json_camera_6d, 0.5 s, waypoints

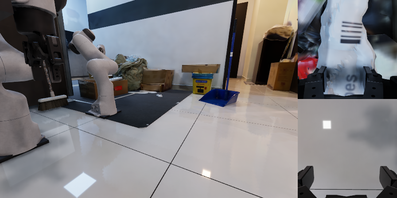R -271 -53 350, 1 97 24, -87 -11 48, 85. L -537 -284 1563, 0 97 25, 76 16 -63, 39. Camera 347, 0 -97 -24
{"right": {"position": [-0.271, -0.053, 0.350], "rotation": [-0.495, 0.208, -0.844, -0.869, -0.112, 0.482], "gripper": 0.085}, "left": {"position": [-0.537, -0.284, 1.563], "rotation": [0.653, -0.188, 0.734, 0.757, 0.158, -0.633], "gripper": 0.039}}

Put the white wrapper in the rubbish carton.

{"right": {"position": [-0.271, -0.053, 0.350], "rotation": [-0.495, 0.208, -0.844, -0.869, -0.112, 0.482], "gripper": 0.085}, "left": {"position": [-0.551, -0.199, 1.589], "rotation": [0.663, -0.173, 0.728, 0.749, 0.149, -0.646], "gripper": 0.000}}
